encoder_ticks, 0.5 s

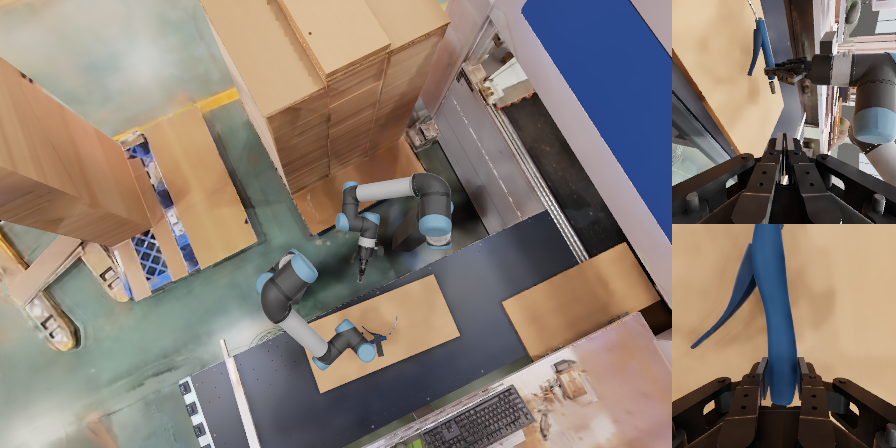R joints 70 -76 116 -130 -90 -59, 436 -165 80, 1 0 -100, 98 -22 1, 24. L joints 181 -73 110 35 21 20, 148 -49 221, 77 -54 -34, 28 -20 94, 1. Camera 196 -194 1941, -18 8 -98, 42 91 0
2845,1181,3366,570,1021,1379,24,4112,1213,3295,2444,2291,2278,1

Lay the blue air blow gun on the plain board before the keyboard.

2844,1197,3376,545,1021,1378,0,4112,1213,3295,2444,2291,2278,0
